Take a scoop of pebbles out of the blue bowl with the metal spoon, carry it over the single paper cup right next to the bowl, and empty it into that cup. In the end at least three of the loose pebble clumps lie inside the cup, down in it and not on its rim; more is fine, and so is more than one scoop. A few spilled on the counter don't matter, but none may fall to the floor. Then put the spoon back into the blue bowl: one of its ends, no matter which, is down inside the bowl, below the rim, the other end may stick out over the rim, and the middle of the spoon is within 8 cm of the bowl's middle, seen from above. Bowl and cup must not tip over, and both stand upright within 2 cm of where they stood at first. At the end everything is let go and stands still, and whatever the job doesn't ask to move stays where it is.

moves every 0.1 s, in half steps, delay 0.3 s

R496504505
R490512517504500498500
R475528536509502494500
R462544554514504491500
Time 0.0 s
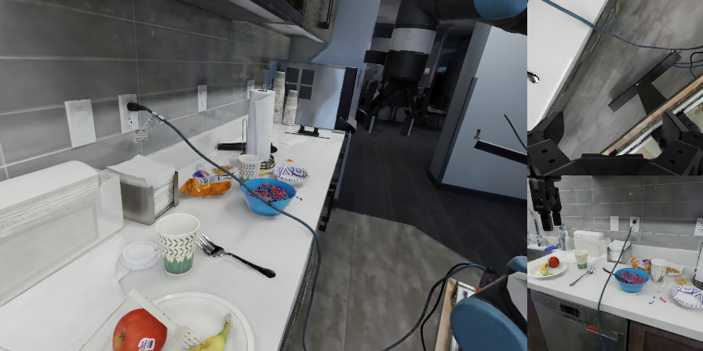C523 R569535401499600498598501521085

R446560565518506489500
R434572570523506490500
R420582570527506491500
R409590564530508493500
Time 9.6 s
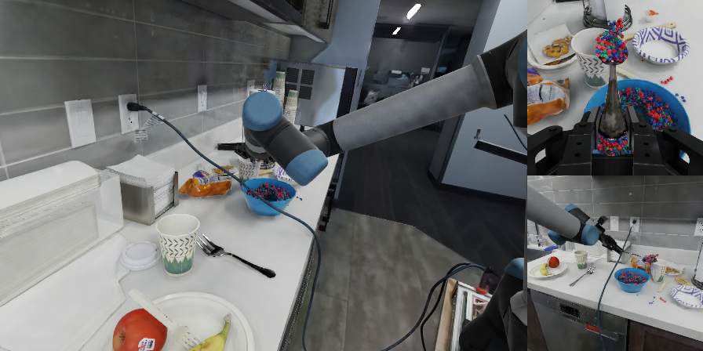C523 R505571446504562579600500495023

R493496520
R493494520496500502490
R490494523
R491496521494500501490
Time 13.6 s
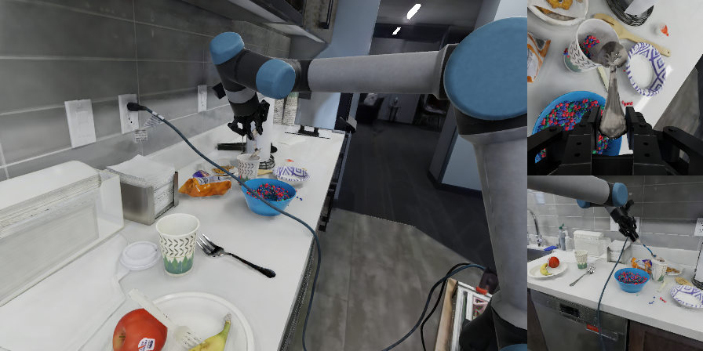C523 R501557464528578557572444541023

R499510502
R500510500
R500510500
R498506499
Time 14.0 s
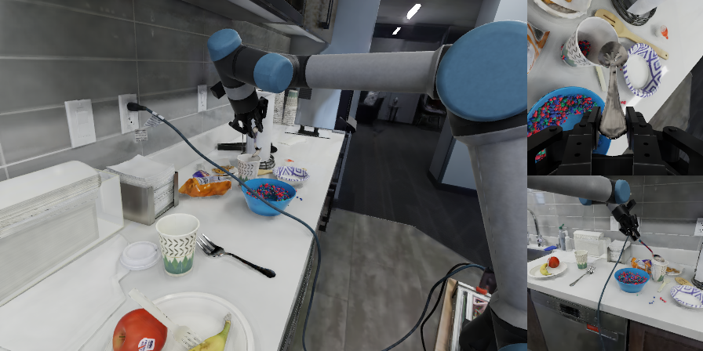C523 R501556465530578555567442546023

R498504499
hold
hold
hold
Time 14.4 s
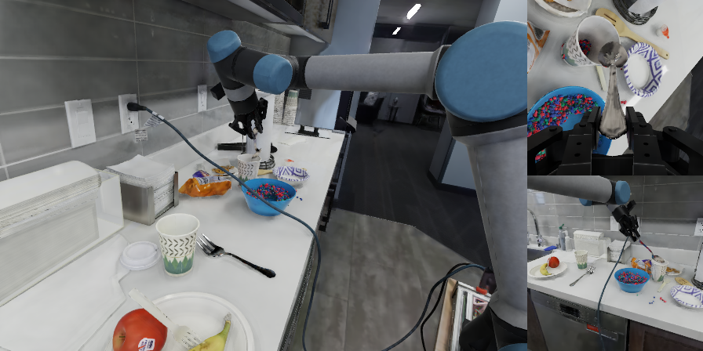C523 R501557465530578555567441546023

R503506490505504506490
R506508479509508512490
R509508469512510514490
R507504468512510514490
R509506469514510515490
R507506470512510517490
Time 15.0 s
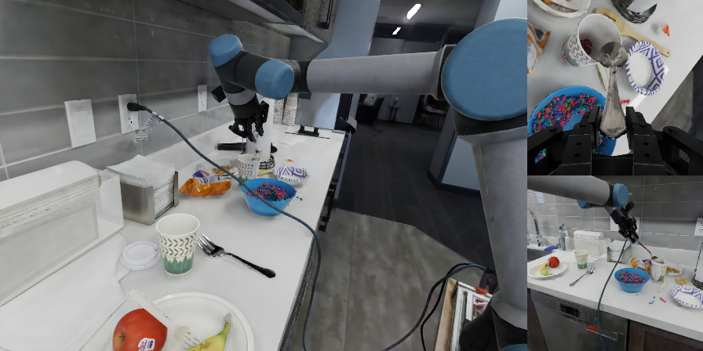C523 R502559463529577557571443542023

R509504469512510517490
R509504469512510517490
R510504470514510515490
R510506470512510517490
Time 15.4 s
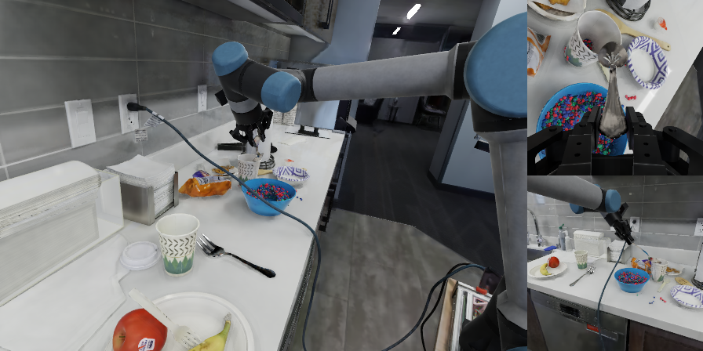C523 R503561458526575561578447533023

R510506470511510516490
R509506469511510518490
R510506470512510517490
R510506470511508518490
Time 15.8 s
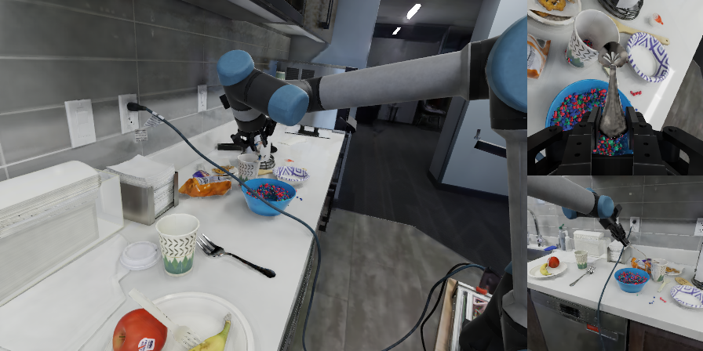C523 R504563453523573565585453524023

R510508470510508517490
R510508470510508517490
R512510471508508519490
R511510473508508519490
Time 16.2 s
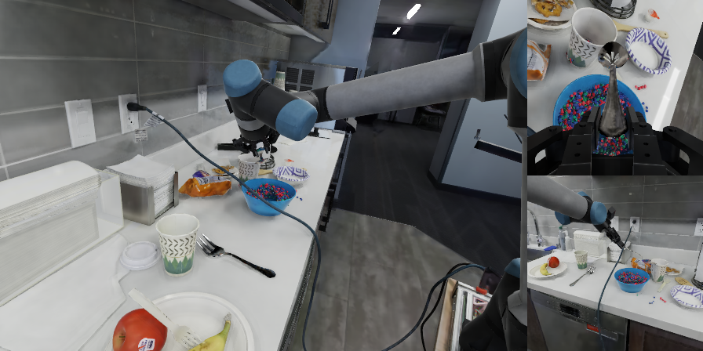C523 R506566448519571568591461515023

R511510473507508518490
R511510473507508518490
R513510472505506516490
R512512474504506518490
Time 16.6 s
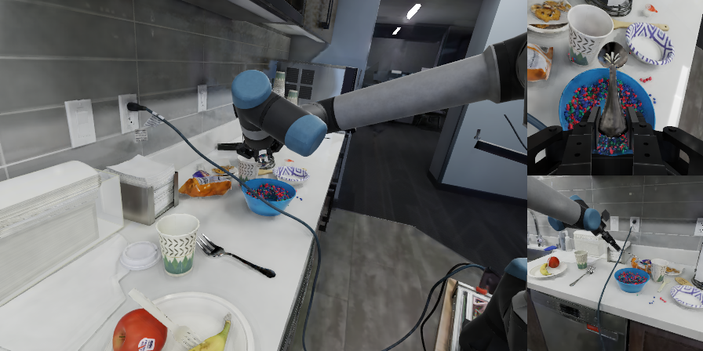C523 R508569443515569571595470509023

R512514474502506517490
R512514474502506517490
R512516474502506514490
R511516476501506516490
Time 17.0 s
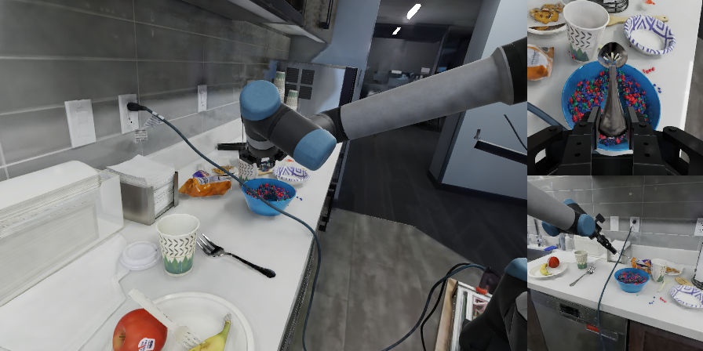C523 R510572438512568572598480503023

R510518477499506514490
R511516478499504514490
R511518478499504512490
R512520481497504510490
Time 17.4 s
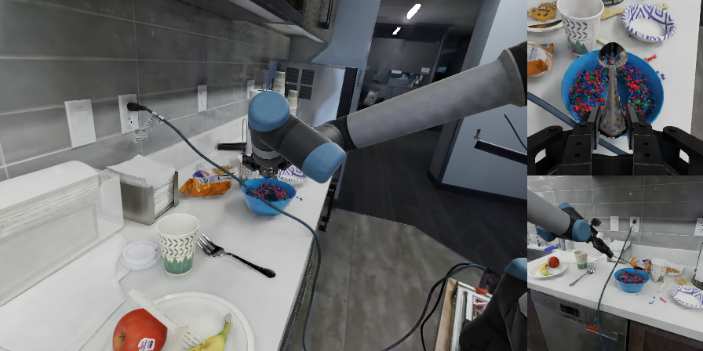C523 R512576434509569572599489499023

R510524483496504509490
R509522484496502509490
R507512490497502508490
R506510495496502505490
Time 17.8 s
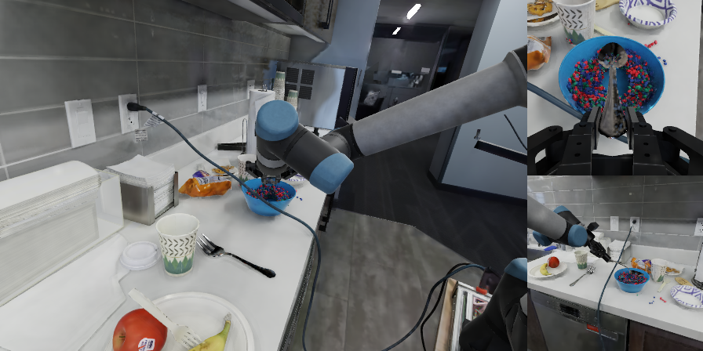C523 R514580431506570571600495496023

R504514498
R505520496496500502490
R504520498
R506518499495500504490
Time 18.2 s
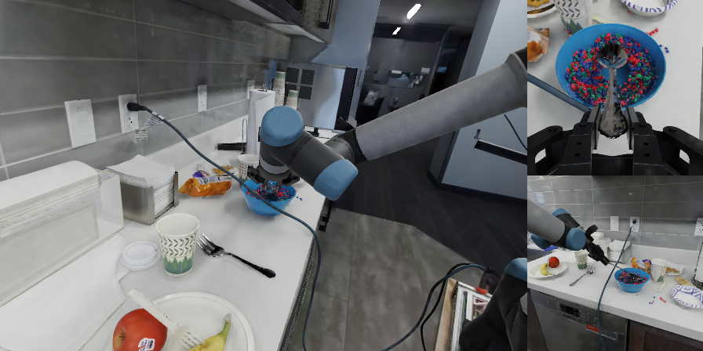C523 R515584429504572569600498495023

R506516499
R506512499
R503510500
R502510501497502500490
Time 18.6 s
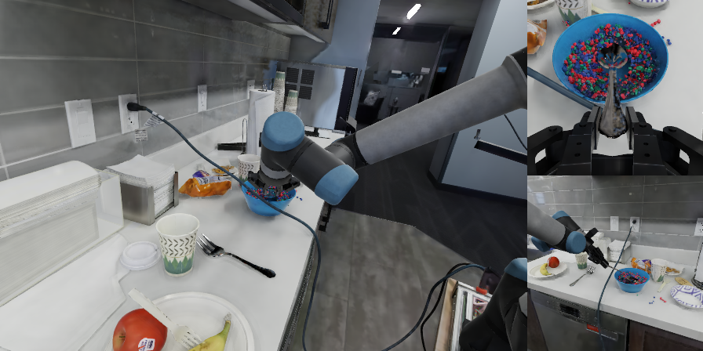C523 R515587429503574567600500496023

R502514501
R503512502
R503510502
R503510502
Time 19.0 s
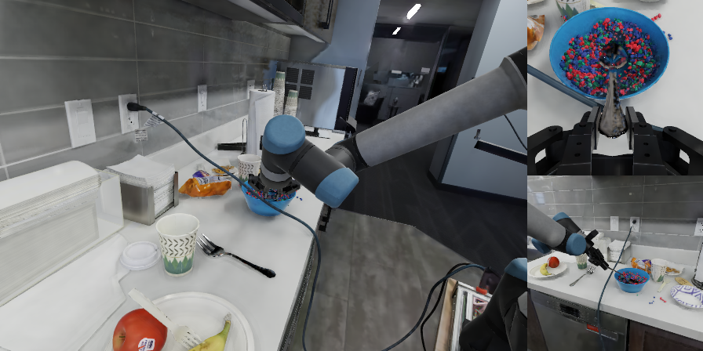C523 R515589429503575566600500495023

R502510501
R502510501497500500490
R502508501
R503508500
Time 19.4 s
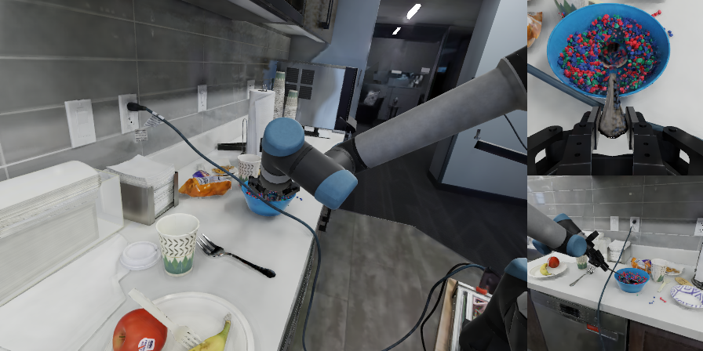C523 R516591429503575566600500495023

R503508500
R503508500
R502508501
R502508501
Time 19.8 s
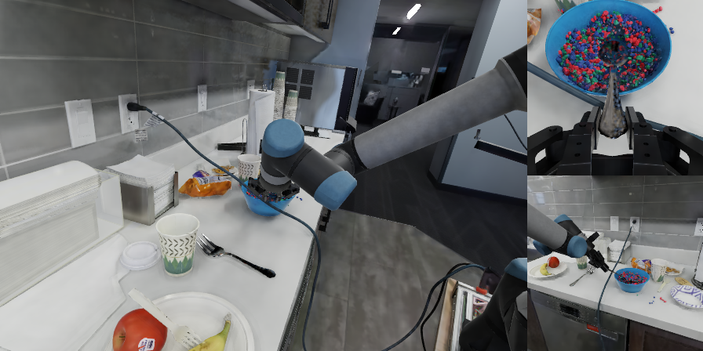C523 R516592429503576565600500495023

R502508501
R503508500497500500490
R503506500
R503506502
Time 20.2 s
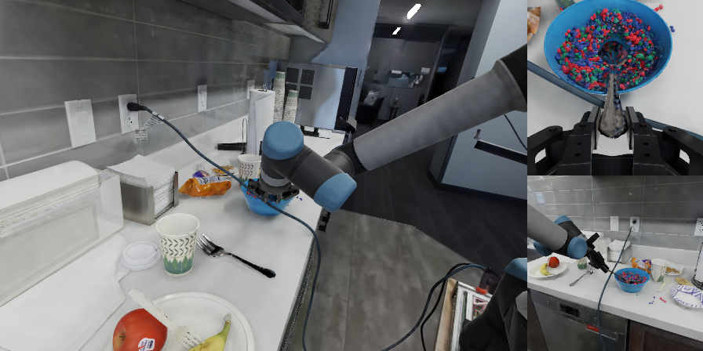C523 R516593429503576565600500495023

R503504502
R503504502
R503504500
R503504500
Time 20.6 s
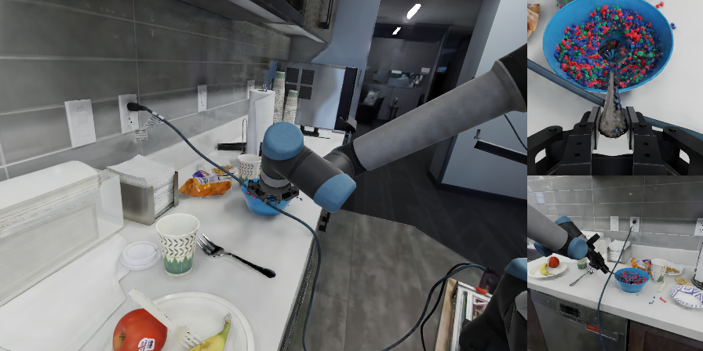C523 R516594429503576565600500495023

hold
hold
hold
R500500500500500500540
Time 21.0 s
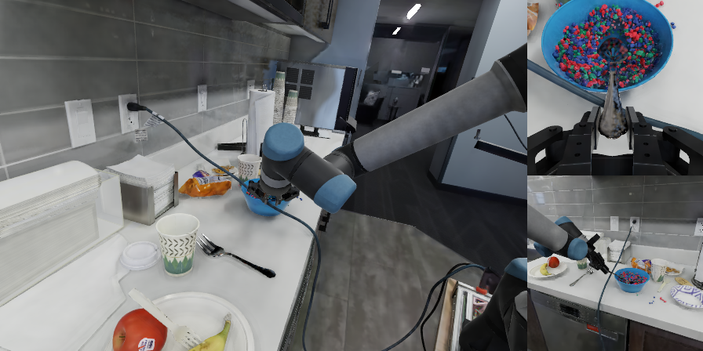C523 R516594429503576565600500495023

R500500500500500500540
R500500500500500500540
R500500500500500500540
R499488494500500500540
R500478487500500500528
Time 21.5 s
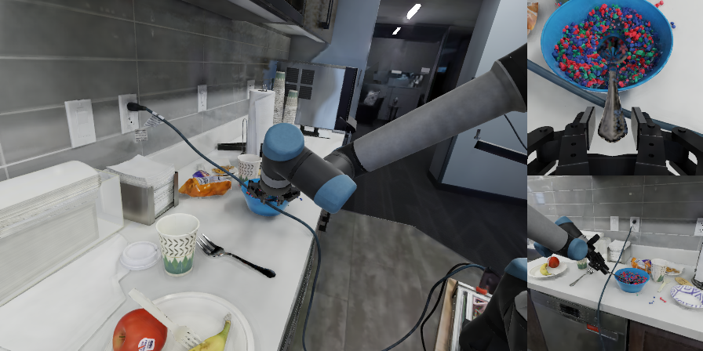C523 R516594429503576564600500495039

R498468483500500500516
R496466485
R496464489
R497462490
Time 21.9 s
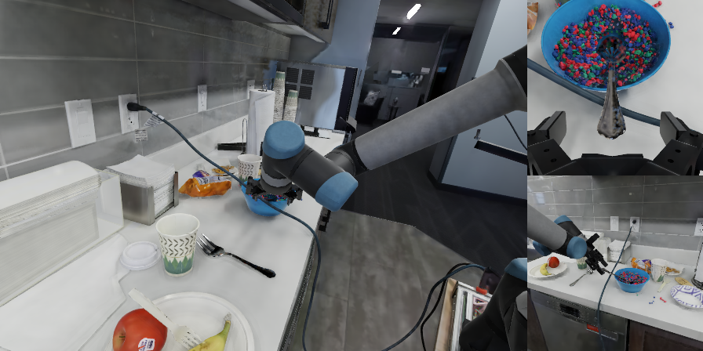C523 R516593428504577564600500495083

R497458490
R496458489
R494458491
R495458494
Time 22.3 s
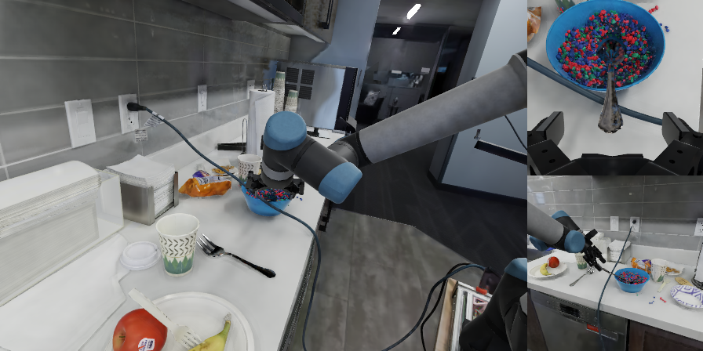C523 R516588426504577564600499495085

R495468496
R497480498
R497490498
R497490498
